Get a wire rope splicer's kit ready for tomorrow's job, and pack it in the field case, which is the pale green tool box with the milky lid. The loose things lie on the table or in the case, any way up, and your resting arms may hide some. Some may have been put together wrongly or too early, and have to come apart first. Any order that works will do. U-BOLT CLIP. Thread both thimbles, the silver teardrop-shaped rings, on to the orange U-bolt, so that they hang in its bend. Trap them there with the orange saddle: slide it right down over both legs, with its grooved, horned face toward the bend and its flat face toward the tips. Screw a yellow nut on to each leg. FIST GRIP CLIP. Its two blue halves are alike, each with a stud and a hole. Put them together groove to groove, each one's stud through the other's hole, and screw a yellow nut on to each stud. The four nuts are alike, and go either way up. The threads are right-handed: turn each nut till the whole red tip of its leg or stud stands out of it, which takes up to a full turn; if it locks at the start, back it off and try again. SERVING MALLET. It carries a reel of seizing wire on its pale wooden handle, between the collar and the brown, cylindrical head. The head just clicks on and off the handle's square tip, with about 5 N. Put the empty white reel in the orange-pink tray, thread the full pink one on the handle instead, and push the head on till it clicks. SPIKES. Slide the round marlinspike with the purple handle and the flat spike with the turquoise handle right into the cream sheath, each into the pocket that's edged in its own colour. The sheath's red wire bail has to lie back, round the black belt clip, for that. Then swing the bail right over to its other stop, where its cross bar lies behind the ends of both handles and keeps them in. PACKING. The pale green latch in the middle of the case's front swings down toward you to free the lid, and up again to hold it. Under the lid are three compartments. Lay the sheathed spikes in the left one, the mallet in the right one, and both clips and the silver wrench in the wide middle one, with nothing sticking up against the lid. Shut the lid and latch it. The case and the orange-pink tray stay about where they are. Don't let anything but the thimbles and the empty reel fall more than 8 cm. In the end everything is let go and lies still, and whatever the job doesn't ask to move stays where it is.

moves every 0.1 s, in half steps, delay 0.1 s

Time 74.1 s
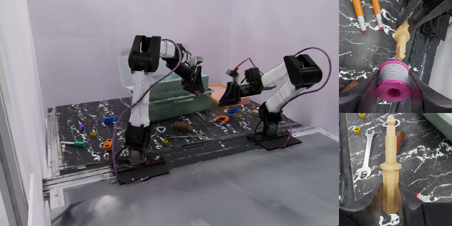C522 R556619570402516489492516598020 L538604571579560515553447434040

R496498497 L512486501504506491490
L507492501503504496490
L503496501
hold
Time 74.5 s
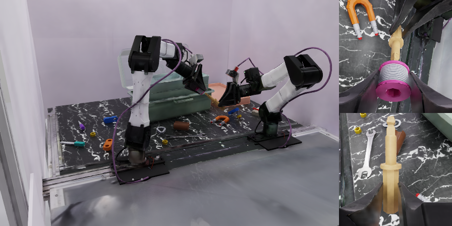C522 R556619570402516489491515598020 L539602571582556514549446432040

hold
hold
hold
L505514504496498502490
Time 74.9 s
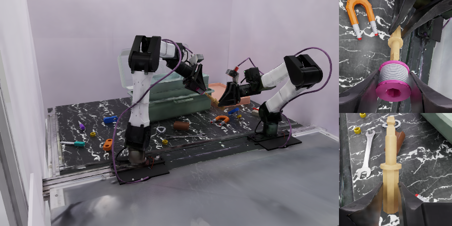C522 R556618570402516489491514599020 L539602571582556514549446431040

L510528506495500503490
L512530505495500503490
L513530507495500503490
L507508505500498500490
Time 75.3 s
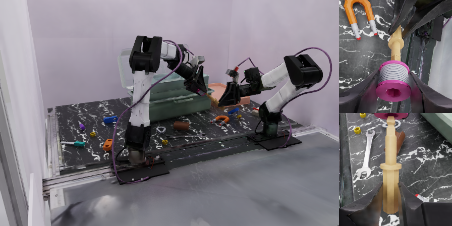C522 R556619570402516489491514599020 L541605571581557512548445432040

L502488504504498498490
L499488503
L499490503
L499490503
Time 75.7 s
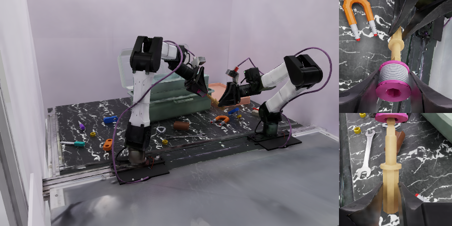C522 R556619570402516489491514599020 L541605571582557512548445431040

L499490503
L499490503
L499490503
L506500506
L512508510500496500490
L518518509
L522528507
L524536507
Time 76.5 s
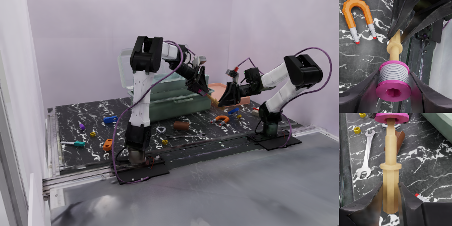C522 R556619570402516489491514599020 L542605572582556512548445431040

L534542509
L540546508
L541548510
L537546510
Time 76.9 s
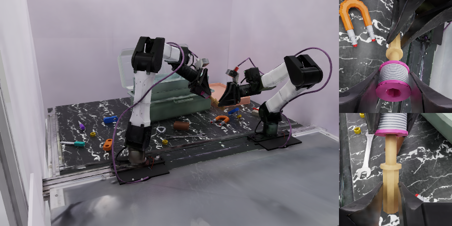C522 R556618570402516489491514599020 L546608571582556512548445431040

L537544510
L532542508
L528540506
L518524504
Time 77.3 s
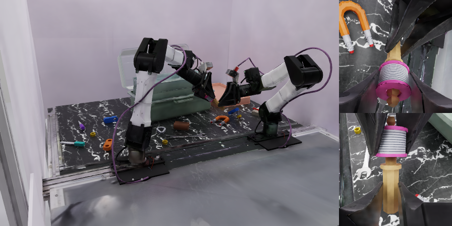C522 R556618570402516489491514599020 L551612571582556512548445431040

L511510503503498501490
L506508503
L506508503
L506508503
L506508503
L506506503
L506506503
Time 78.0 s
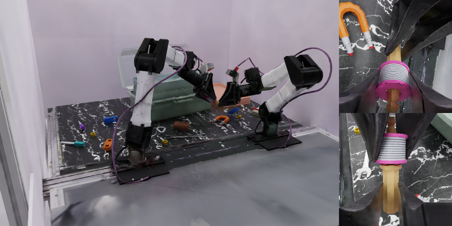C522 R556618570402516489491514599020 L551612571582556513548446431040

L505506504
L505506504
L505504504
L502504504
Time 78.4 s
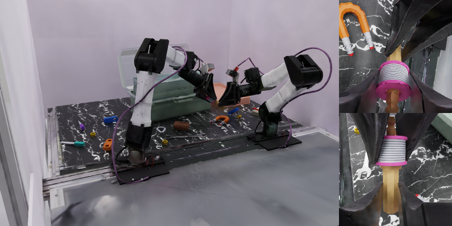C522 R556618570402516489491514599020 L552613571581557513548446431040

L502502504
L502502504
hold
hold
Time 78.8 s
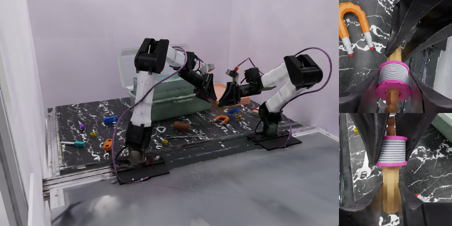C522 R556619570402516489491515599020 L552613571581557513549446431040

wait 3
L501498502
L499498503502500499507
hold
L499496503503500501514
L498496501503498501513
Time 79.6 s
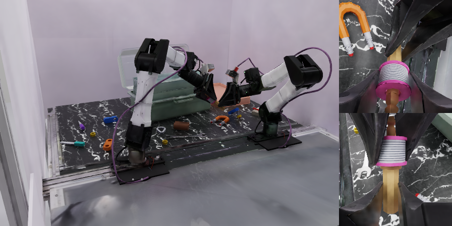C522 R556619570402516489491515599020 L552613571582556513548446431042

L497498499501500502511
L490508490493498504500
L458494486489498506500
L432476484491496505500
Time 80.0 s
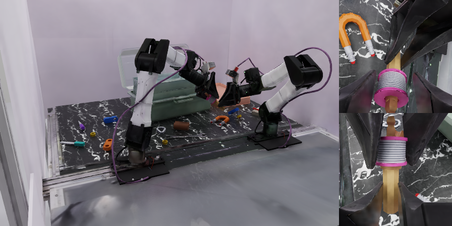C522 R556619570402516489491515599020 L554612573583554515547448428052

L420460481491496505500
L414440482497498504500
L411448477498492510500
L409468478499488519500
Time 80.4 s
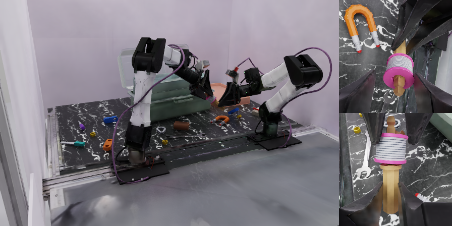C522 R556619570402517489492515599020 L544608573582555517550448431053

L398496479500468534512
L385522480500450547512
L382554465502436563524
L383572458502426572516
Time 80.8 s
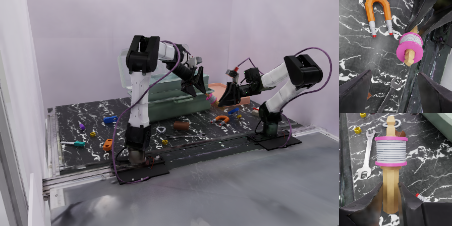C522 R556619570402516489491515598020 L533608572569565532567459439068

L384588453500422577522
L387596449501422579511
L396594462500432568508
L405590475500444556500
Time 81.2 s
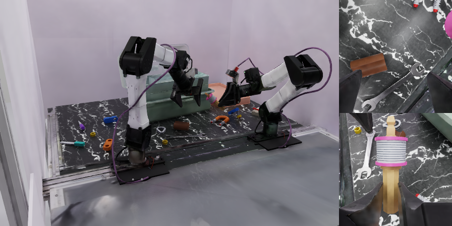C522 R556619570402516489491515599020 L522622563533582546591485462090

L427564491500462538500
L447546499501476524500
L462530500500484516500
L469522496499490514500
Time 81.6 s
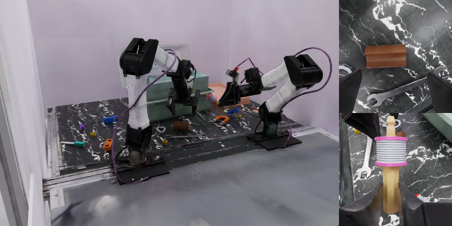C522 R556619570402516489491515599020 L517629563518584551596496473090

L471516493496492514500
L472514490495492512500
L471514488495492512500
L471514488495492512500
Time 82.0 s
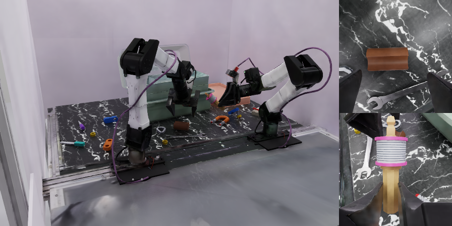C522 R556619570402516489491515599020 L517629564517584552597497475090

L475514486495494512500
L479512486494496510500
L484508488495498507500
L491504491
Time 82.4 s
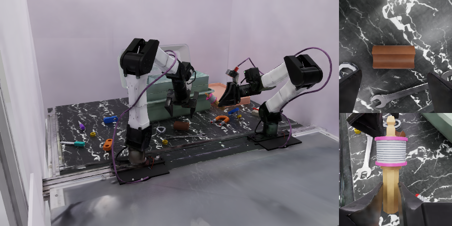C522 R556619570402516489491515599020 L514630563512585551597501477090

L497502495
L500502496
hold
hold
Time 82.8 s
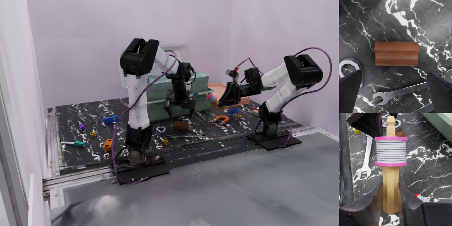C522 R556619570402516489491514599020 L514631562510586550597502477090

L504496503
L504496503
L504496503
L510510515503502496500
L518524525506504494500
L520542530506504494500
L519556528504506495500
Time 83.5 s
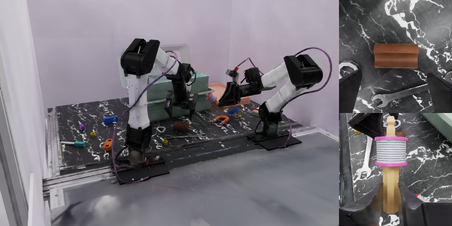C522 R556619570402516489491514599020 L514633563511586551597501477090

L515556524503506496500
L512550523503504496500
L509536520503504496500
L505528518
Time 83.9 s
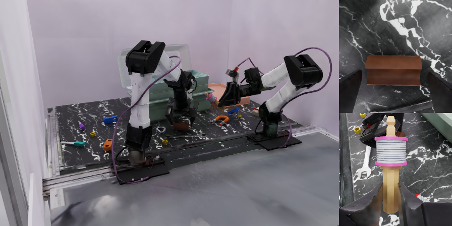C522 R556619570402516489491514599020 L515643564510586549597502477090

L506516511
L507510505501504497500
L507504505
L507504505
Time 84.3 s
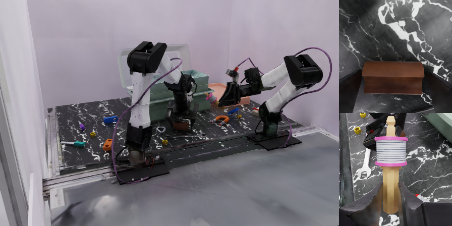C522 R556619570402516489491514599020 L515645565510586550597502477090

L507502505
L508500507
L508500507
L507500505
L508500507501504497460
L506496508503502496460
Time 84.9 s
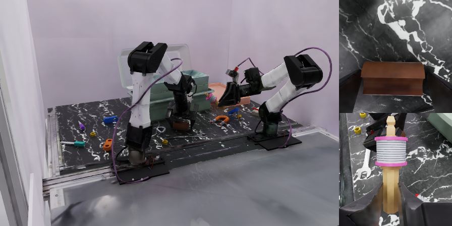C522 R556619570402516489491514599020 L515646565510587549597502477080

L506496506504502498460
L504496507502502499460
L503496505502500499460
L502496504502500499460
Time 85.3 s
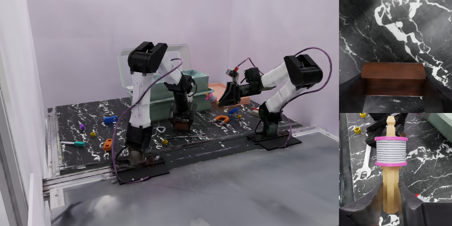C522 R556619570402516489491514599020 L516646565511586549597501476068

L502496504
L502496504
L500496504
L499496503
L499498503
L499496503
L499498503
L501498502
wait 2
L509460504504506495490
L520420508507512492490
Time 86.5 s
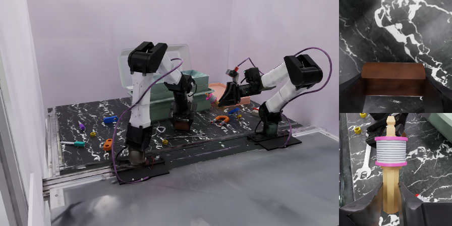C522 R556619570402516489491514599020 L516645566512586550597501476068

L541386505516542475490
L555364498526568459490
L562352490536592445490
L570350488543608436490
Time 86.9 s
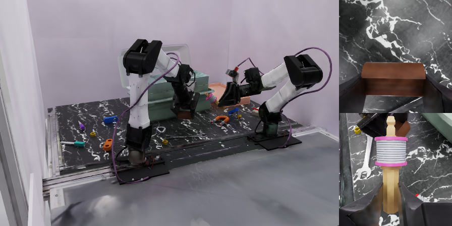C522 R556619570402516489491514599020 L522627569536576554589490455068

L569370486541612437490
L570386483538612439490
L569388486536606440490
L568380491538602439490
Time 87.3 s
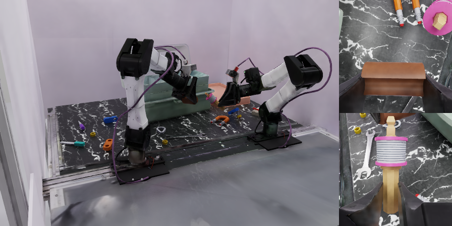C522 R556619570402516489491514599020 L527610571576552539556480419068

L569408488531586447490
L568438480522572457490
L557476472512550471490
L543500470504532482490
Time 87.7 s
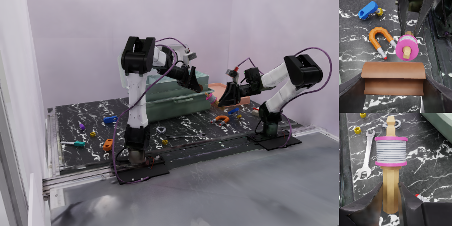C522 R556619570402516489491514599020 L535600573593531518524483404068

L527502474501520488490
L521500475501516493490
L516504475497514495490
L515508474495512496490
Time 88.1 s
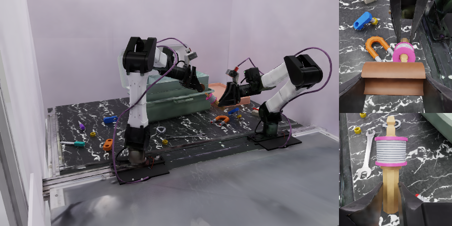C522 R556619570402516489491514599020 L536600574595528516520486403068

L515508474494512497490
L514508475494512497490
L513508477494510497490
L505510484495506498490
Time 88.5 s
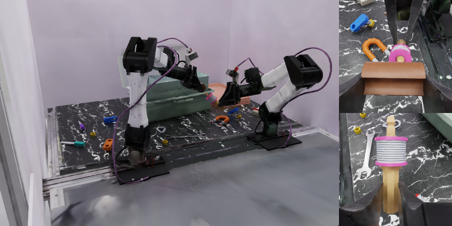C522 R556619570402516489491514599020 L538599572596527512516485402068

L501508488
L499508494
L499504498
hold
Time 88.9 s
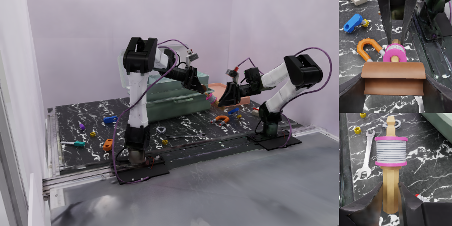C522 R556619570402516489491514599020 L538600570596526510515483402068

hold
L504508500501500497490
L509514500
L511518499
L512514501
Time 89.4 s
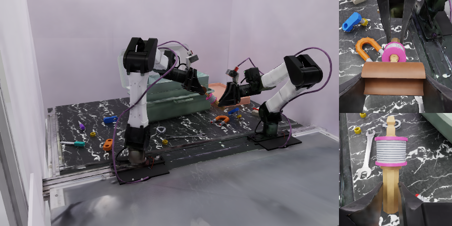C522 R556619570402516489491514599020 L539603570596526509514483402068

L509500504503498496490
L506492508
L505490509
L504492507
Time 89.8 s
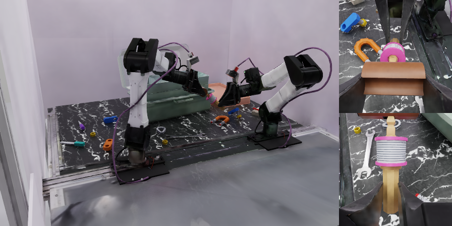C522 R556619570402516489491515599020 L539603570596525509513484402068

L503492505
L503494505
L503494505
L501494506
L506500508
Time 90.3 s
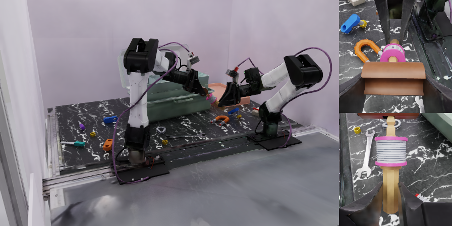C522 R556619570402516489491515599020 L540603570596525509514484402068

L511506508502496499490
L518514509
L520518508
L523528506
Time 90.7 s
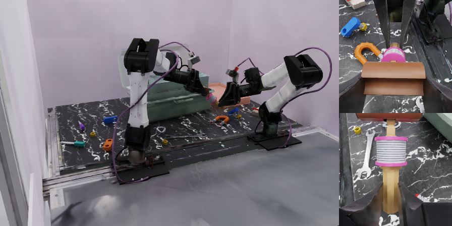C522 R556618570402516488491514599020 L542604570597523509513485402068

L528530506
L525530505
L523530501
L516520500
